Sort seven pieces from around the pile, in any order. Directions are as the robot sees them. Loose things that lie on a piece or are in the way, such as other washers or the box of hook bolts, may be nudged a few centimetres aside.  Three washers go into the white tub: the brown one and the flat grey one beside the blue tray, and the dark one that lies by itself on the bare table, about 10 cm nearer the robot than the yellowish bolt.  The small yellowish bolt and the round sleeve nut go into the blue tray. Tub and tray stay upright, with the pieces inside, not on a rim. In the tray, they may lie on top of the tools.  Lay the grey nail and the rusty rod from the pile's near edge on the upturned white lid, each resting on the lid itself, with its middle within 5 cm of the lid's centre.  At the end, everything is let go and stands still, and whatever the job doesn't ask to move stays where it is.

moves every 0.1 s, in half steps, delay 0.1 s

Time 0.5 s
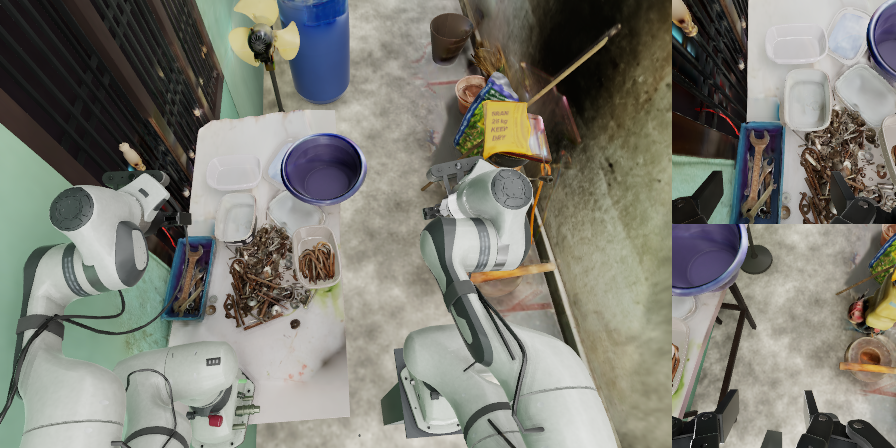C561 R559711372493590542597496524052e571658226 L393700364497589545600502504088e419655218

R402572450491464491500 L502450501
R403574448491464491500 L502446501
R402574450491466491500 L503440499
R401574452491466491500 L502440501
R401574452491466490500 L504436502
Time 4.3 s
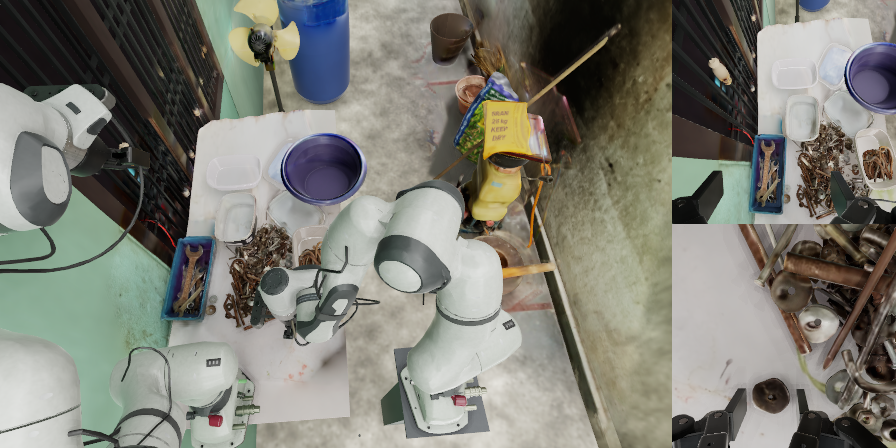C561 R461797326501600500508500600045e533642323 L393648364497589545600501503088e416643231

R497508501
R497510501
R497506501
R496504498
hold
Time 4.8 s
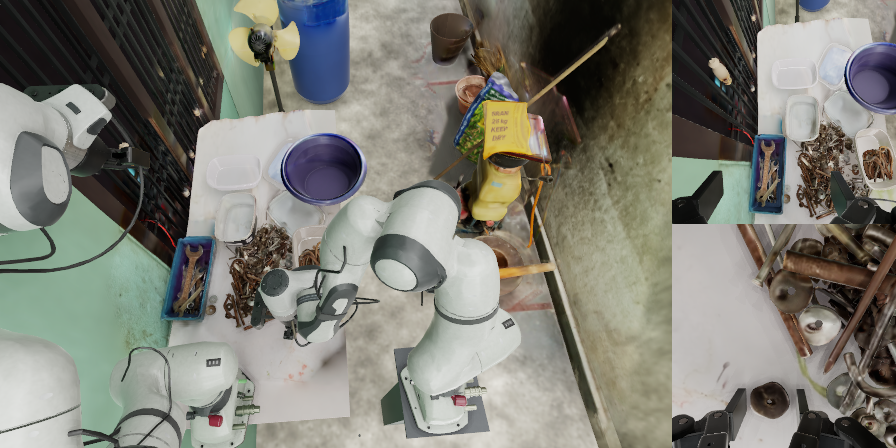C561 R461799326501600500508500600045e531643324 L393648364497589545600501503088e416643231

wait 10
R498506499
R498510499
R498508499
R498508499
R500500500
R500500500
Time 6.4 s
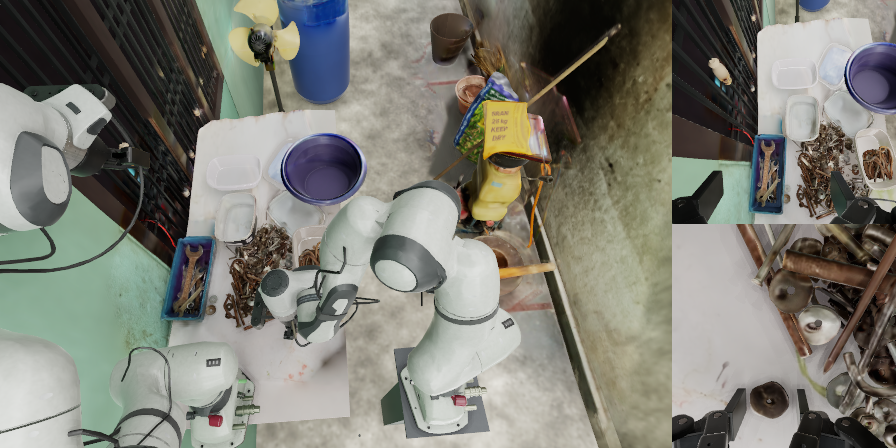C561 R461799326501600500508500600045e531642324 L393648364497589545600501503088e416643231

R500490500
R501490498
R502492501e505494493
R501500498
hold
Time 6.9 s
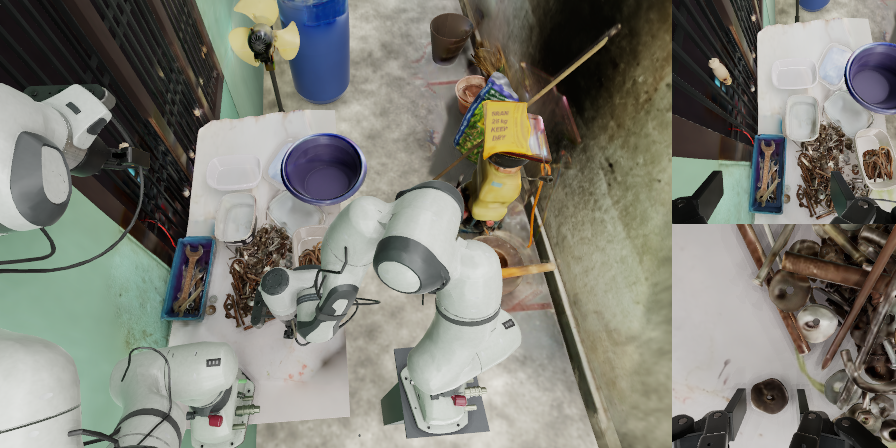C561 R461797326501600500508500600045e532642323 L393648364497589545600501503088e416643231

hold
hold
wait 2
R500500500500500500460
R500500500501500498460
R500500500501500498460
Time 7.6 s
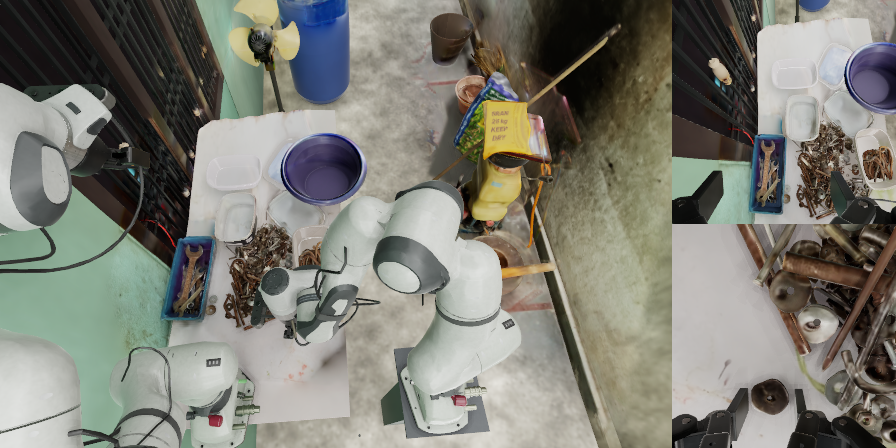C561 R461797326500600500508500600037e532642323 L393648364497589545600501503088e416643231

R500500500500500500468
R500496500500500500477
R502494501500500500486
R501494498500500500495
R502496501
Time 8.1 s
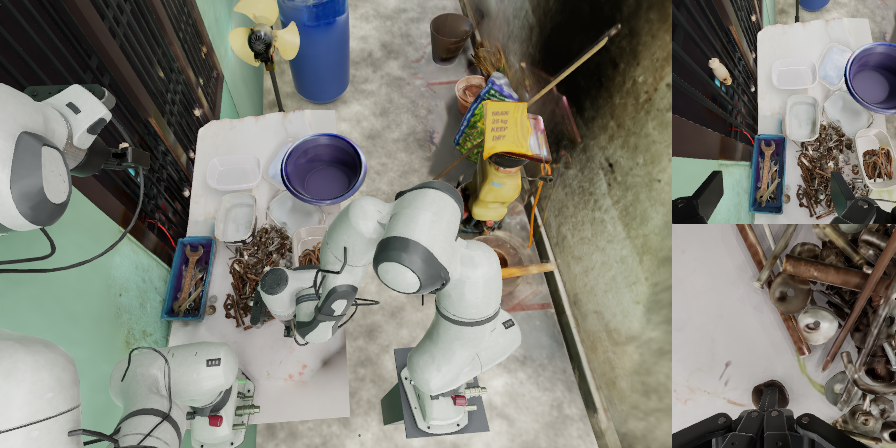C561 R461797326500600500508500600000e532642323 L393648364497589545600501503088e416643231

hold
hold
hold
hold
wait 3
R500500500500500500540
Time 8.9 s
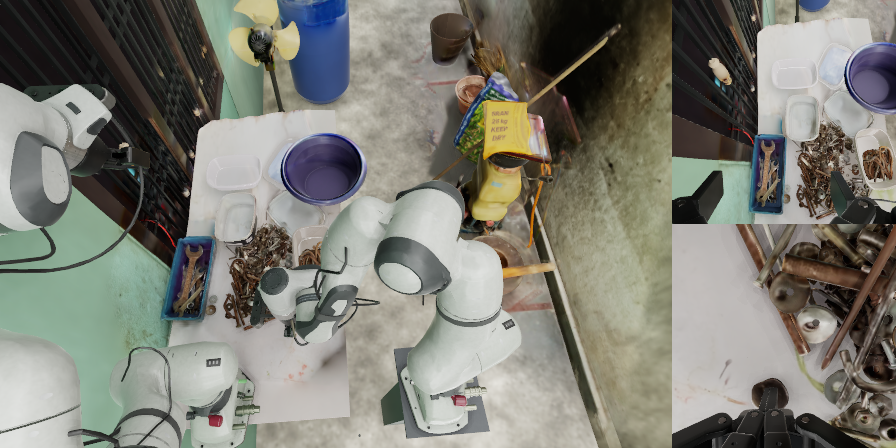C561 R461797326501600500508500600000e533641322 L393648364497589545600501503088e416643231

R500500500500500500540
R500500500500500500539
R500500500500500500530
R500500500500500500521
R500500500500500500512
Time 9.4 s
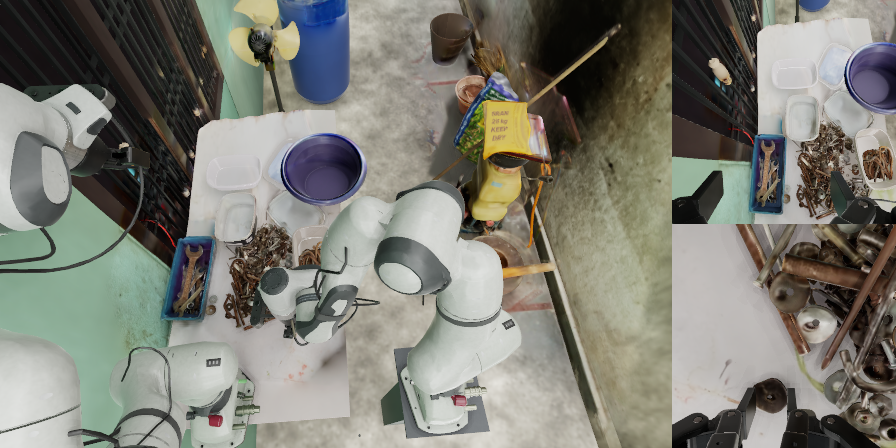C561 R461797326501600500508500600033e533641322 L393648364497589545600501503088e416643231

hold
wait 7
R499504497
R497506497
R496510498
R496510500
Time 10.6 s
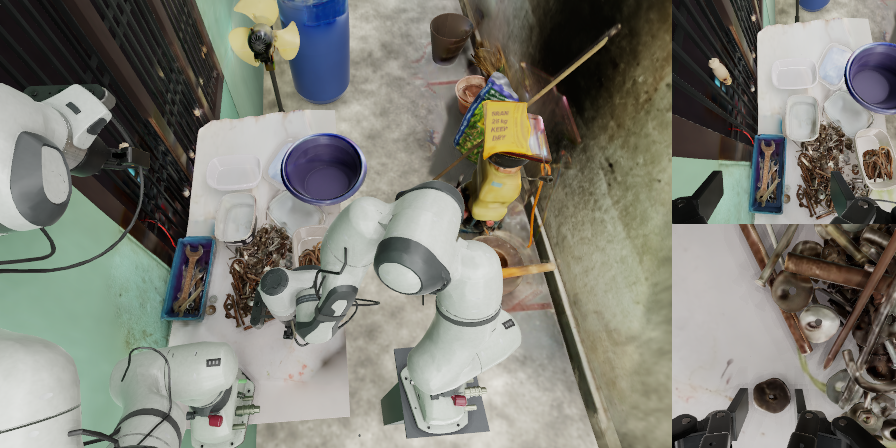C561 R461797326501600500508500600042e532641322 L393648364497589545600501503088e416643231

R497510501
R497510501
R497508501
R496504500
R496504500
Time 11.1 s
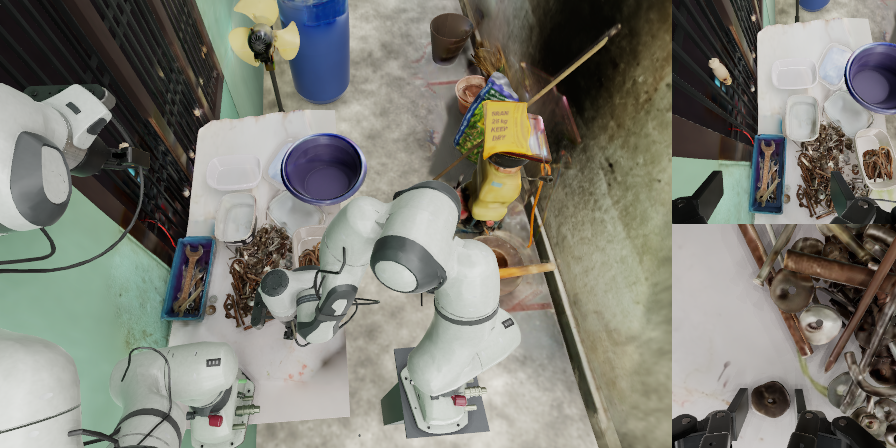C561 R461799326501600500508500600042e531642323 L393648364497589545600501503088e416643231

R496504500
R498504499
hold
hold
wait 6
R501502498500500500460
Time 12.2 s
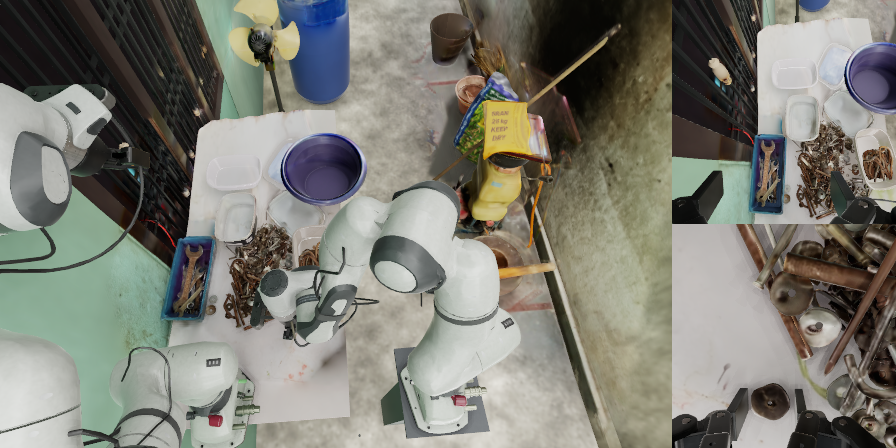C561 R460799326501600500508500600042e531642323 L393648364497589545600501503088e416643231

R503500499500500500460
R502500501500500500462
R505502504500500500469
R505498504500500500469
R505494502500500500469
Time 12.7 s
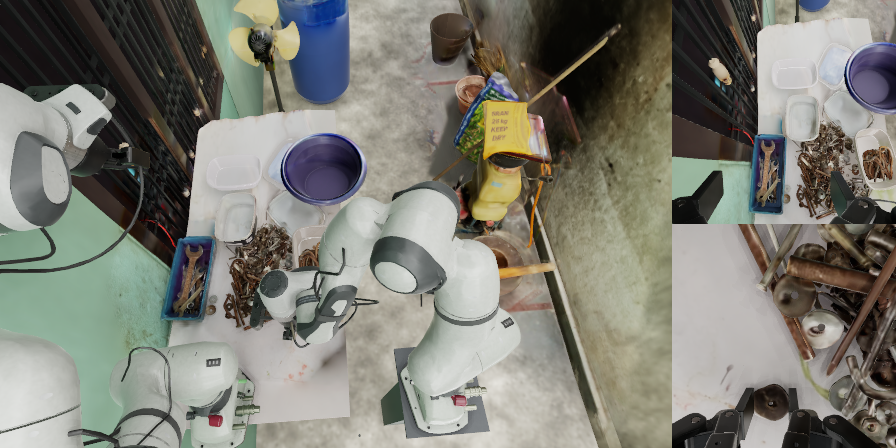C561 R460798326500600500508500600032e531642323 L393648364497589545600501503088e416643231

R504494502
R503494499
R500494500
R502494501
R502496501
R502496501
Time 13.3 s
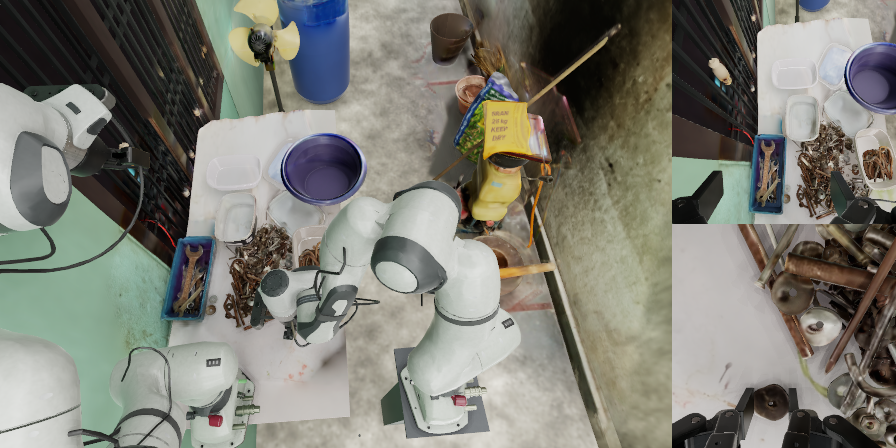C561 R461798326500600500508500600032e531642323 L393648364497589545600501503088e416643231

hold
hold
hold
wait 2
R500478500
R500456500
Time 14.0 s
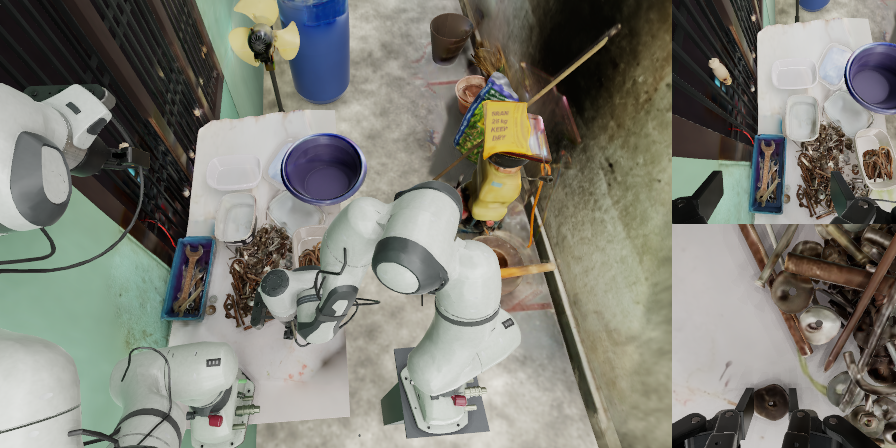C561 R461797326500600500508500600032e533641321 L393648364497589545600501503088e416643231

R502416501
R501396498
R481410538
R459440574
R437476608
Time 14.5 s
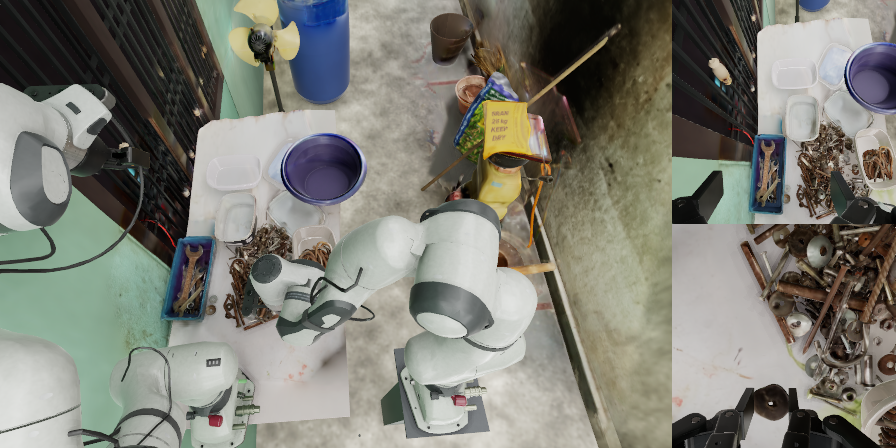C561 R458776331500600502508498600032e541633307 L393648364497589545600501503088e416643231

R437492619
R435494613
R433488608
R433490613
R434496615
